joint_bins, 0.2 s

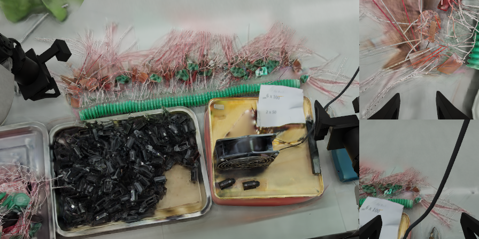R joints 31 -5 -4 126 -5 -27 -1, 441 -265 171, 92 -3 -38, -3 -100 1, 89. L joints 36 42 -43 -63 -11 24 74, 637 336 45, -2 -32 -95, -94 -32 12, 41. Camera 169 112 1022, 33 -6 -94, -17 -98 0

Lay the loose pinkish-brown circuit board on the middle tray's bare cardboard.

128 128 128 128 128 128 128 253 123 127 134 117 129 161 118 120
